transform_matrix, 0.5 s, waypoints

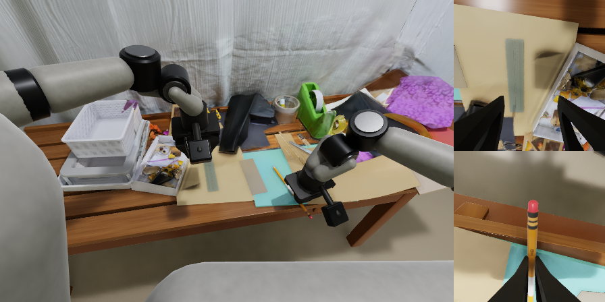R 388 -133 18, 11 5 -99, -39 92 0, 6. L 449 126 129, 0 0 -100, -19 98 0, 50. Base. Camera 65 59 527, 70 0 -72, -1 -100 0
right matrix: -0.916 -0.386 0.109 0.388 -0.383 0.922 0.047 -0.133 -0.119 0.001 -0.993 0.018; gripper: 0.006
left matrix: -0.982 -0.191 -0.001 0.449 -0.191 0.982 0.004 0.126 0.000 0.004 -1.000 0.129; gripper: 0.050
base: 0.000 0.000 0.000

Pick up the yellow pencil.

right matrix: -0.906 -0.416 0.077 0.393 -0.413 0.909 0.046 -0.147 -0.089 0.010 -0.996 0.057; gripper: 0.000
left matrix: -0.982 -0.190 -0.001 0.449 -0.190 0.982 0.004 0.126 0.000 0.005 -1.000 0.130
